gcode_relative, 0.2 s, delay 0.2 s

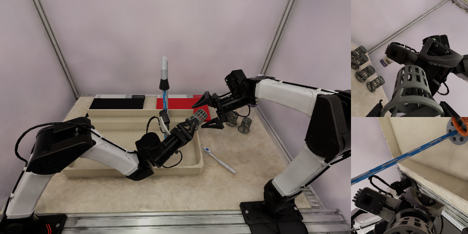R 277 -173 216, -3 89 -46, -29 -45 -85, 86. L 246 -137 208, 64 -73 25, -52 -17 84, 57. Camera -199 -35 638, 75 -7 -66, -7 -100 2

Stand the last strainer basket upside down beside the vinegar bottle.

T1 G91 G1 X0.0 Y0.0 Z0.0 A0.0 B0.0 C0.0 S82.2
T2 G91 G1 X0.0 Y0.1 Z-0.5 A0.0 B0.0 C0.0 S16.6
